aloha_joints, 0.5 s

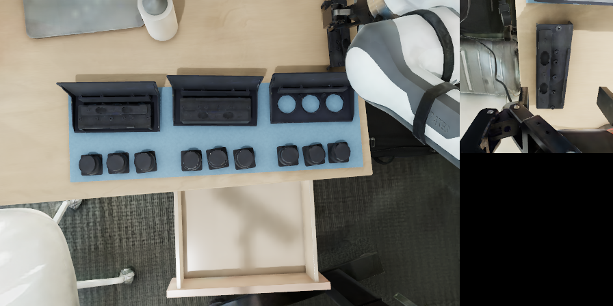R joints -25 51 20 -84 -23 142 14, 750 -121 107, 17 -2 -99, 16 99 0, 74. Camera 525 199 793, 6 -6 -100, -24 -97 4
[-0.440, 0.890, 0.345, -1.461, -0.410, 2.472, 0.243, 0.84]

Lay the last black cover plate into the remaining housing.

[-0.396, 1.074, 0.309, -1.299, -0.427, 2.498, 0.246, 0.85]
